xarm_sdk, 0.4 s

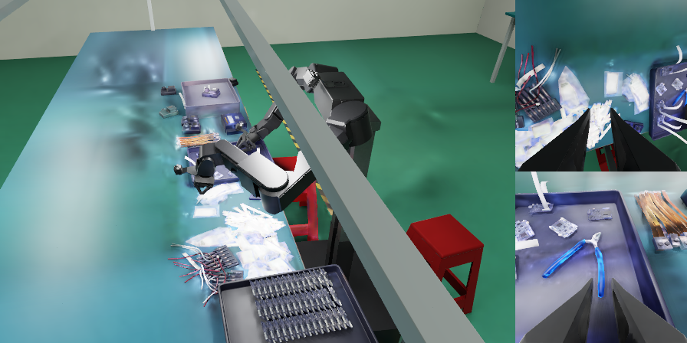R 353 -367 25, 78 5 -63, 5 -100 -1, 27. L 511 156 186, 19 -21 -96, -3 -98 21, 30. Camera 436 1321 1048, -9 -82 -56, -99 11 0
right.set_servo_cartesian([353.0, -367.2, 25.1, -179.3, -51.1, 2.5])
right.set_gripper_position(226)
left.set_servo_cartesian([510.7, 156.5, 185.6, 167.6, -11.0, 0.5])
left.set_gripper_position(251)

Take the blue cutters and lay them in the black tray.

right.set_servo_cartesian([356.9, -365.6, 92.8, -178.7, -52.4, 2.4])
right.set_gripper_position(235)
left.set_servo_cartesian([510.7, 156.5, 185.7, 167.6, -11.0, 0.5])
left.set_gripper_position(252)
